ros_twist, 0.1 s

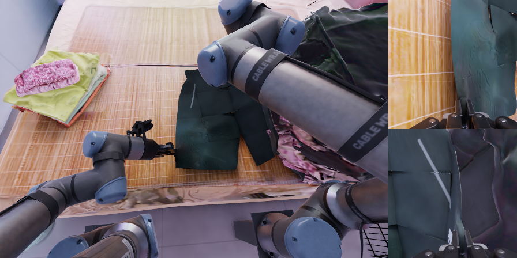R 540 -270 260, 14 -50 -85, -1 -86 50, 9. L 321 57 67, 14 -66 -74, 0 -75 67, 9. Camera 77 7 754, 45 -5 -89, -7 -100 2

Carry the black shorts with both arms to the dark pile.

right_twist: {linear: {x: 0.000, y: 0.061, z: -0.013}, angular: {x: -0.06, y: -0.02, z: -0.01}}
right_gripper: {position: 0.000}
left_twist: {linear: {x: -0.001, y: -0.028, z: -0.007}, angular: {x: -0.05, y: 0.00, z: 0.04}}
left_gripper: {position: 0.000}
